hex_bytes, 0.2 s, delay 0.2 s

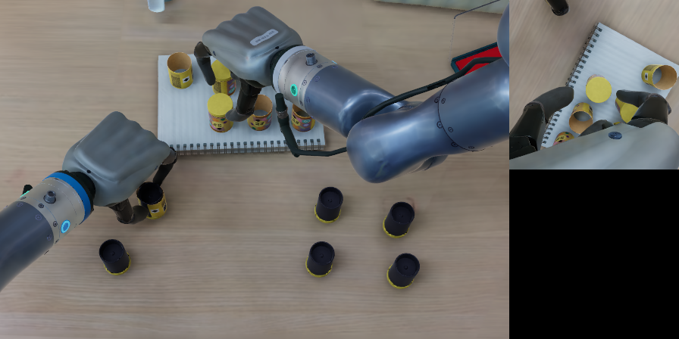R -30 800 449, -23 96 -13, -50 0 87, 44, tips 16 49 143, 12 129 146, 1 82 87, -17 76 79, -36 79 73. L -116 844 338, 34 93 -15, 42 -1 91, 31, tips 12 54 145, 15 120 143, 21 79 98, 37 78 84, 54 84 80. Camera 879, 1 91 41, 100 -1 0

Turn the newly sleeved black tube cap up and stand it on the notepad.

8097096CF7849698AC6E780080080080080080080080080080080080080080080078F8107137B966B772BD0800800800800800800800800800800800800800800800
